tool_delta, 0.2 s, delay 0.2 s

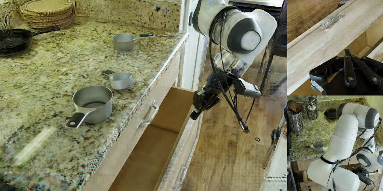R 160 528 607, -49 85 -21, -67 -52 -53, 0. Camera 379, 0 59 80, 100 0 0

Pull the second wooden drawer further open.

R422496534519505473500
